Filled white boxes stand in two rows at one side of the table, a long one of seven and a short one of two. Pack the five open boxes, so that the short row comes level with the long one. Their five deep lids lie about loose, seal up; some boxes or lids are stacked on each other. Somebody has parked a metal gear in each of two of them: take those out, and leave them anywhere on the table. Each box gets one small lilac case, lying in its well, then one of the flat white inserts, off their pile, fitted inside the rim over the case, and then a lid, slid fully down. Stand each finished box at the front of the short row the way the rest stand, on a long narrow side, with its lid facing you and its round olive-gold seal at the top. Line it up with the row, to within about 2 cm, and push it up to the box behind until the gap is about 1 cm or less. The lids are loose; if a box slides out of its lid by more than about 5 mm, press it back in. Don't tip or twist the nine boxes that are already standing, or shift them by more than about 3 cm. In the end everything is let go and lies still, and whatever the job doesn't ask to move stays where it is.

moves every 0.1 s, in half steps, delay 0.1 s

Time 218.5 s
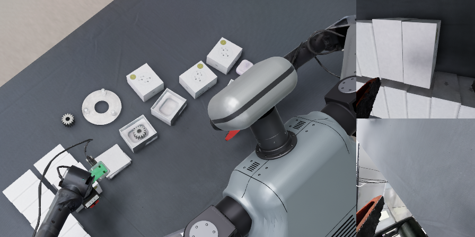C565 R543824386444561444519575563091 L434813336482597518569526432091

hold
R503504520507500499500
R509508572526504492500
R520506635545510484500
R525492677558518482500
R526476679555520485500
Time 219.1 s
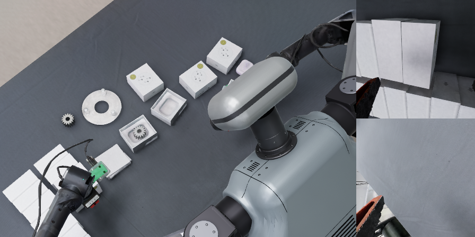C565 R546826405449578463529556578091 L434813336482597518569525432091

R521472630538516491500
R508482565517508497500
R501492521506504500500
R499498504
hold
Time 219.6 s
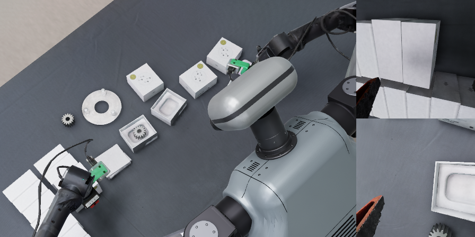C565 R549822422450584480537541583091 L434813336482597518569525432091

hold
hold
R507510524509502497500
R519530582523512492500
R541550648540522484500
R567556686551528478500
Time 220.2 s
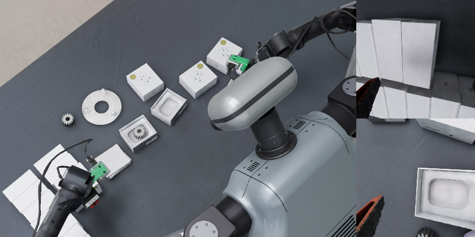C565 R551826436453588497543526586091 L434813336482597518569525432091

R580546676547528477500
R566530617530522482500
R535516550511510492500
R511508509
R506506500
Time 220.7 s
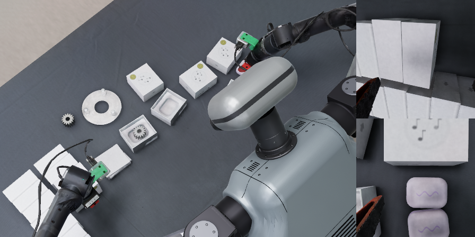C565 R562832462465590524557500582091 L434813336482597518569525432091

R504504499
R503504497
R503504497
R501504499
hold
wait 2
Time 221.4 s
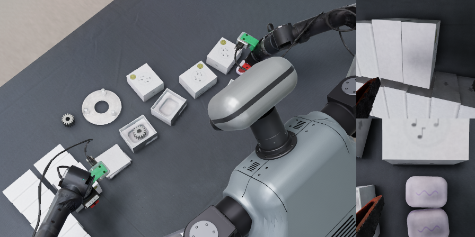C565 R563833461465591524557500582091 L434813336482597518569525432091

hold
L501502510
L507508533501500496500
L515514567504498493500
L528522604507498487500
L545528635507500485500
L565534655507498482500
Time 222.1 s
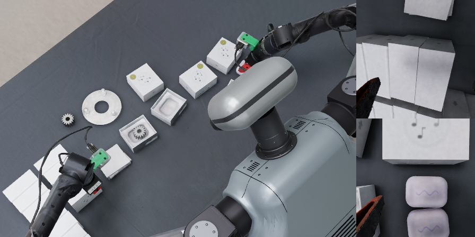C565 R563833461465591524557500582091 L436816353488597521573523436091

L588536671509498480500
L611536677509500477500
L632532676507500476500
L648528669505500476500
L661522656503500477500
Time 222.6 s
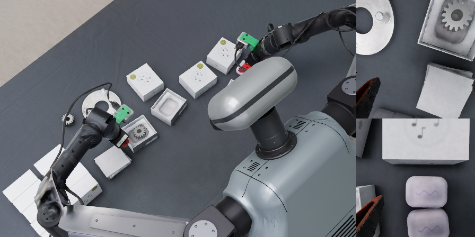C565 R563833461465591524557500582091 L459824393504596527580513442091

L664518636503500477500
L656512614502500479500
L636508588500498483500
L608504565502500487500
L573504538500502492500
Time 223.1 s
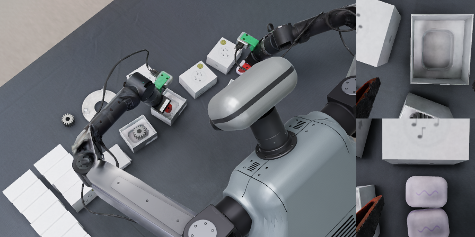C565 R563833461465591524557500582091 L492826419518594529583501444091

L534504515
L510504502
L501504499
L501502499
L501504499
L503504497
L504502499
hold
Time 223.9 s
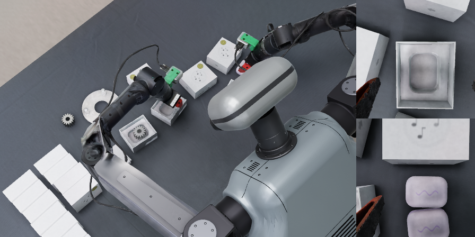C565 R563833461465591524557500582091 L496826420520594528583499444091

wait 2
L500508500
L500518500
L500524500
L499524501
L499522501
L500522503
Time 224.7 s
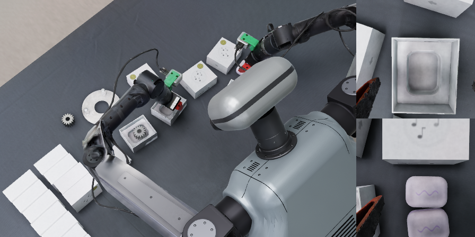C565 R563833461465591524557500582091 L495831420520594528583498445091

L501520504
L501518504
L501520504
L501526501
L501528501
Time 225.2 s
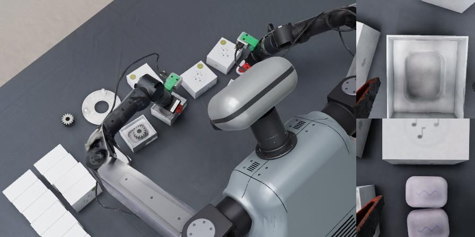C565 R563833461465591524557500582091 L495837420520594528583498445091

L501528501
L501518504
L501510504
L500502506503500500460
L501502504503500500460
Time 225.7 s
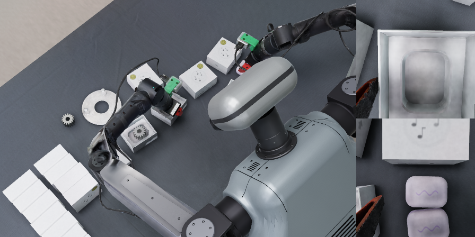C565 R563833461465591524557500582091 L496841420520594528583498445082

L500502503501500501460
L500502503501502501460
L500502503501502501460
L499490501
L499478501
L499472501
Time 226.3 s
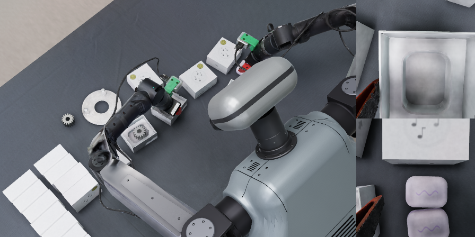C565 R563833461465591524557500582091 L496840420520594528583499444082

L499466501
L497466497
L497466497
L496466499
L497470497
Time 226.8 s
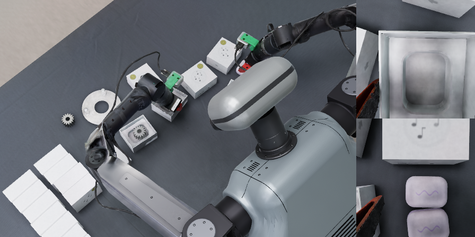C565 R563833461465591524557500582091 L496832421520594529583500444082

L497470497
L499470496
L497466497
L497466497
L497470497
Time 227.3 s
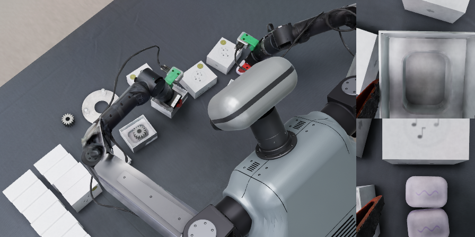C565 R563833461465591524557500582091 L496826421520594529583500444082

L497482497
L497494497
L499498496
L499498496
L499498496
L499498496
hold
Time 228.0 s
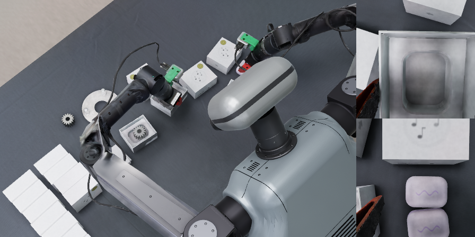C565 R563833461465591524557500582091 L496824420520594529583500444082

hold
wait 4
L506504494
L523520472496504501490
L543538441493512504490
L565554412491518503490
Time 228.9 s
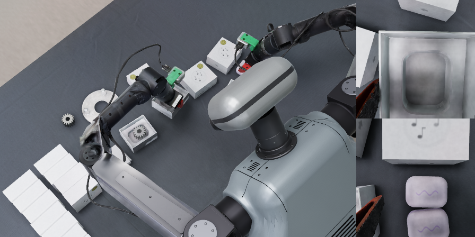C565 R563833461465591524557500582091 L500826415519595526581499441082

L579556392493520501490
L584550379494520503490
L586538374499520501490
L585522375501518499490
L578508382504514496490
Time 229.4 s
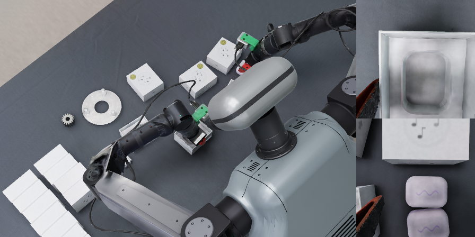C565 R563833461465591524557500582091 L521837385521596519570498429082

L566498396507510496490
L556490412509508494490
L542488434507506493490
L523490461504502496490
L507496485
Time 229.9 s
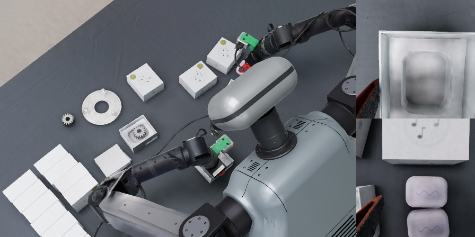C565 R563833461465591524557500582091 L533835365527594522566499425082

hold
hold
hold
hold
hold
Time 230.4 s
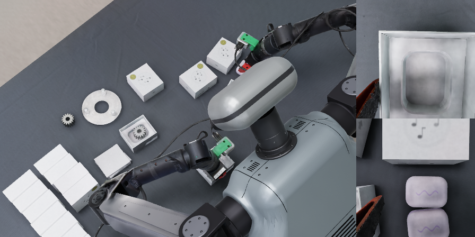C565 R563833461465591524557500582091 L533834365526594522566499425082

hold
L500508500
L500516500
L499522499
L496524501
L496524501
L497522500
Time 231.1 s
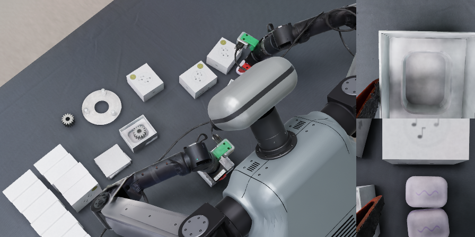C565 R563833461465591524557500582091 L533839365526594523566500425082

L497514500499498499514
L499506501499498499511
L497502503500500500509
hold
hold
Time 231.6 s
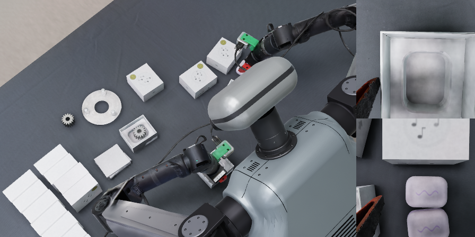C565 R563833461465591524557500582091 L533840365527594522566499425091

hold
hold
L500490500
L500476500
L499468501
L501478499
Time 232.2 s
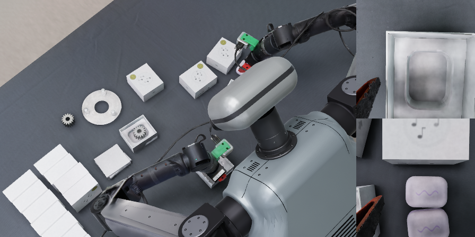C565 R563833461465591524557500582091 L532837365526594523567499426091

L504478499
L504472499
L504466501
L504466499
L506472497
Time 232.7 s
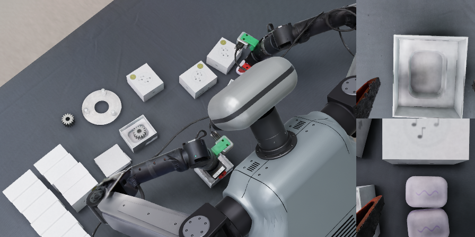C565 R563833461465591524557500582091 L532832365526594523567499426091

L504472499
L504470499
L504466499
L504466499
L504472499
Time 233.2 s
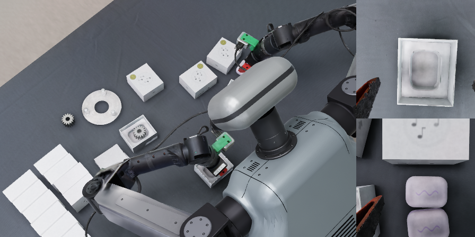C565 R563833461465591524557500582091 L532825365526594522567499426091

L504472499
L506470497
L506466497
L506466497
L506472497
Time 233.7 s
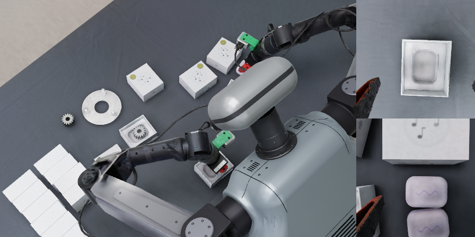C565 R563833461465591524557500582091 L532818365526594522567499426091

L507484499
L507494496
L507498496
L506498497
L506498497
L506498497
L503498497
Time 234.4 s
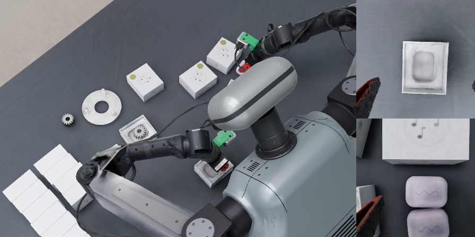C565 R563833461465591524557500582091 L532816365526594523567499425091

hold
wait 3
L497502500
L491506503499502501500
L479512507496502501500
L466518511493502501500
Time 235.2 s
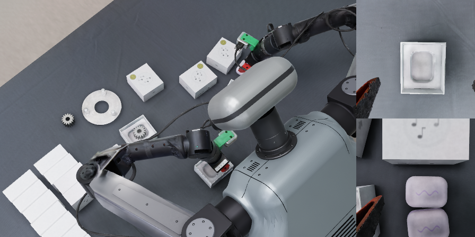C565 R563833461465591524557500582091 L532816365527594521564498423091

L447524515491502506500
L439528518490502504500
L430530518490502501500
L419530517490502501500
L411530517492500500500
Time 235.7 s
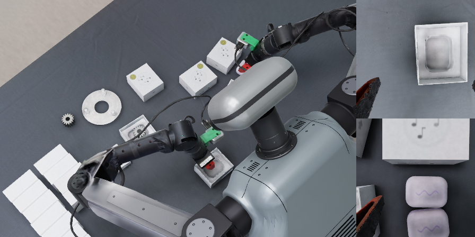C565 R563833461465591524557500582091 L519822368527596512559493419091

L405528517493500498500
L398528513494498497500
L391526511496496496500
L385524508497496494500
L381520507502494493500
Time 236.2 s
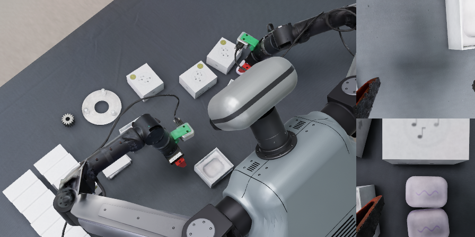C565 R563833461465591524557500582091 L497828372532594507555488417091

L378516504506492494500
L377514500507490496500
L378510496509490497500
L383506491510490499500
L388504489510490499500
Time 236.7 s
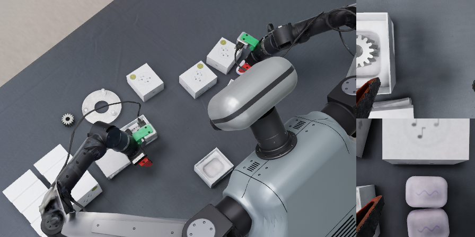C565 R563833461465591524557500582091 L471831373536592516556492418091

L398502487510490502500
L411502486508492503500
L427500485507494502500
L441500488507494502500
L461500491504494501500
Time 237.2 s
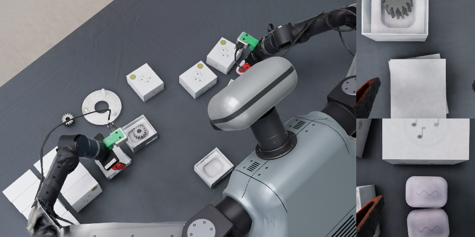C565 R563833461465591524557500582091 L453831371535590525559499420091

L480500494
L492500497
L493500498
L493500498
L493500498
L494502497
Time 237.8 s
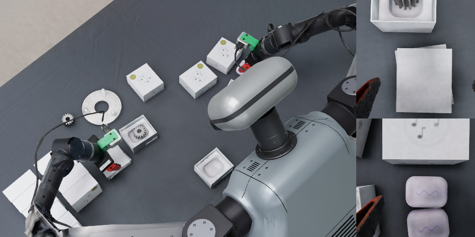C565 R563833461465591524557500582091 L451831371535590526561499420091

L496502499
hold
hold
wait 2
R500508500501500499491
R500518500500500500491
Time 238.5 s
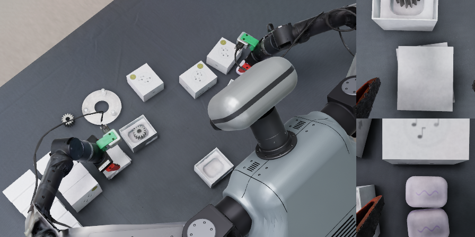C565 R563833461465591524557500582089 L450831371534590526561499421091

R501524499500500500495
R500526497
R499526496
R499526496
R499524496
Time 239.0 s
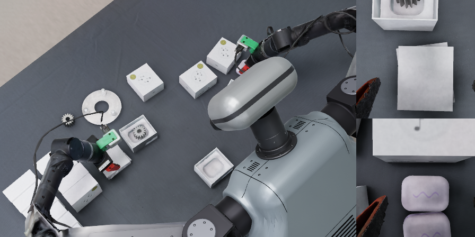C565 R563838462466591525557499582084 L450831371534590526561499421091

R499522496
R500522497
R500524497
R500526497
R499526496
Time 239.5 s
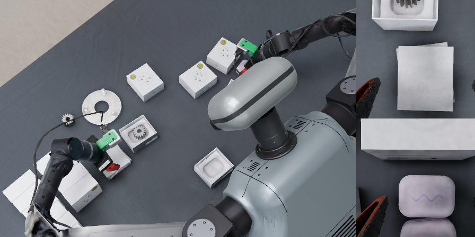C565 R564843462466591525557499582084 L450831371534590526561499421091

R499518496
R497512497
R499506499500502500460
R499502499500502500460
R499500499500500500460
